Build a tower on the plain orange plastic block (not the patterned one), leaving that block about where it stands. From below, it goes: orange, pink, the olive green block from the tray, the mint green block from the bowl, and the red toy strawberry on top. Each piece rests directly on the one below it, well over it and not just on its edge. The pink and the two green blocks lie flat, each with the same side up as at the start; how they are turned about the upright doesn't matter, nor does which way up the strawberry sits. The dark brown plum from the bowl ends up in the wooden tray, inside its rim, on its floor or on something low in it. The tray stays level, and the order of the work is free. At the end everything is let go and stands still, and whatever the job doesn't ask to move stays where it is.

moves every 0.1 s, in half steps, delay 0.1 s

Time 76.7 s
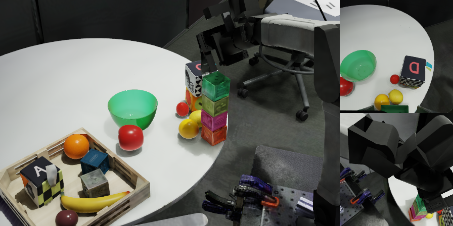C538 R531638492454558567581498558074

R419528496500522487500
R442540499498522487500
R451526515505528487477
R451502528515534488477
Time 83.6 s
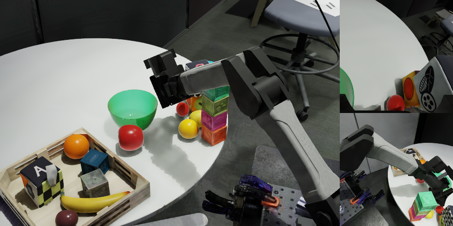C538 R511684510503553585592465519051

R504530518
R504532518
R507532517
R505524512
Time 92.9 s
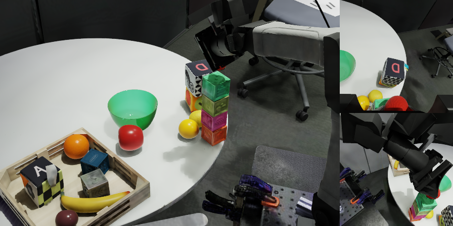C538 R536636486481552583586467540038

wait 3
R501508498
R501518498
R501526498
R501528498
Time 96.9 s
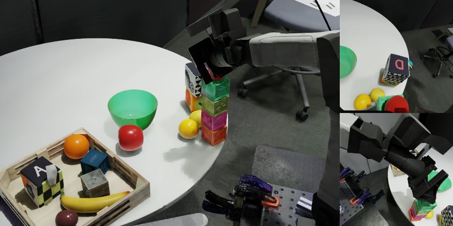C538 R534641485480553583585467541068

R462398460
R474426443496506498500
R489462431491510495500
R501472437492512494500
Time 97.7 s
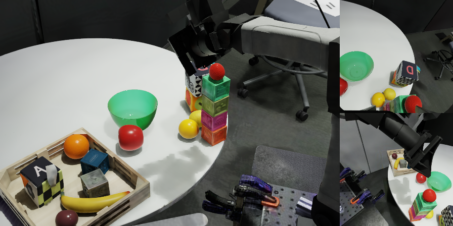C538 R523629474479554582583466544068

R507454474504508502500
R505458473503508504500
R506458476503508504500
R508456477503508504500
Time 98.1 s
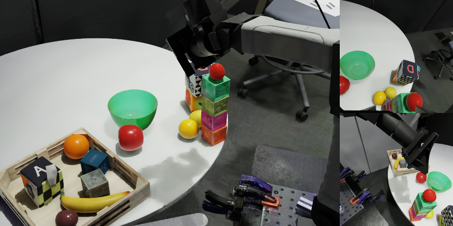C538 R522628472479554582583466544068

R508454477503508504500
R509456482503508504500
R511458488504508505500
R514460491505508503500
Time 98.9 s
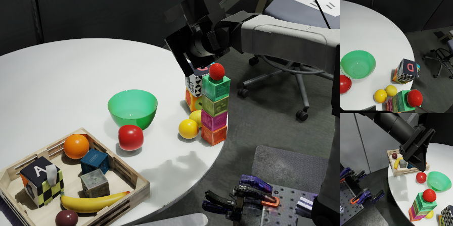C538 R521626469481554582584466542068

R509476496503504504500
R505492498
R500504500
R497510501
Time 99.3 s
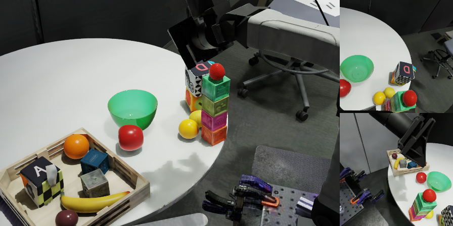C538 R523621469481551584586467540068

R497512501
R496510503
R496508503
R496508503
R496508503
R496508503
R496508503
R496508503
R496506503
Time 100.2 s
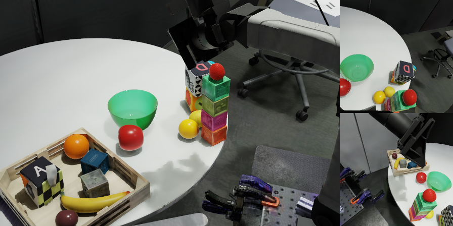C538 R523622469481552583586467540068

R497504501
hold
hold
hold
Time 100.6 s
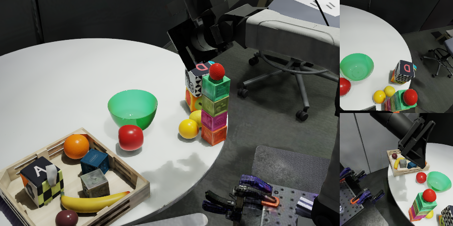C538 R523622469482552583585467540068

hold
hold
hold
hold
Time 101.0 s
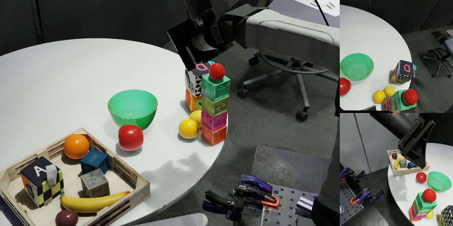C538 R523622469482552583585467540068

hold
hold
hold
hold
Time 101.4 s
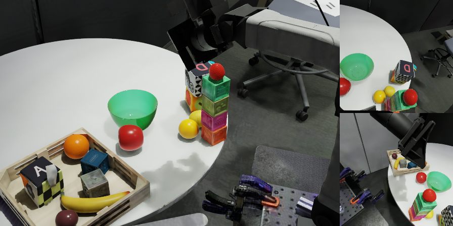C538 R523622469482552583585467540068

hold
hold
hold
hold
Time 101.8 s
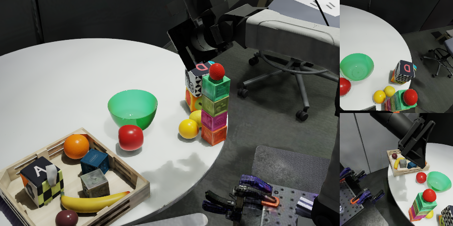C538 R523622469482552583585467540068

done
